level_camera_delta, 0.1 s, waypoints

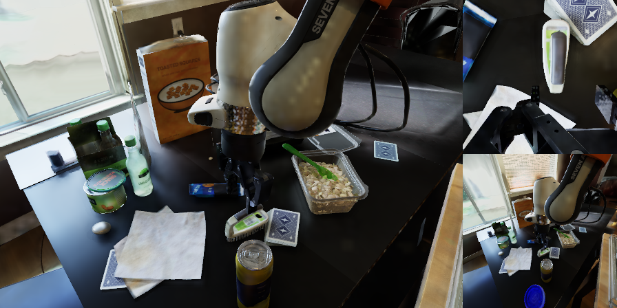R 7 423 412, -4 100 -5, 55 -2 -83, 59. Camera 538, -2 61 80, 100 3 0

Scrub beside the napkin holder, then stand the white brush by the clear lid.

R494498502501499502499
